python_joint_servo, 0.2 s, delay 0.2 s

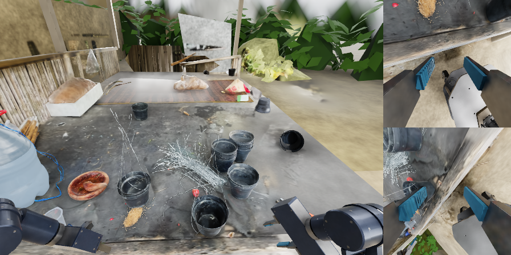R joints 121 -113 79 110 -6 -117 -110, 484 -270 159, 41 28 -87, -71 -50 -50, 61. L joints -100 -89 115 -134 -21 117 -28, 446 281 143, 24 -39 -89, -25 -91 33, 48. Torso joints 323. Base. Camera 143 1 754, 87 0 -50, 0 -100 1
right.servo_j([2.115, -1.976, 1.372, 1.928, -0.106, -2.044, -1.928])
right.gripper.move(0.061)
left.servo_j([-1.740, -1.560, 2.011, -2.341, -0.373, 2.050, -0.489])
left.gripper.move(0.048)
torso.move(0.323)
base.move(0.000, 0.000, 0.000)

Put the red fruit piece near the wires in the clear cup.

right.gripper.move(0.060)
left.gripper.move(0.046)
base.move(0.015, -0.012, 0.000)
